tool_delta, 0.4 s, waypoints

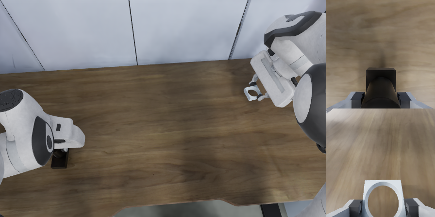R 329 718 502, -50 86 -12, -27 -2 96, 45. L -332 728 288, 0 100 0, 100 0 6, 36. Camera 803, 0 86 51, 100 0 0

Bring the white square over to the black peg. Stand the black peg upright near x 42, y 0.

R588544529520501471487 L556665501500499528486
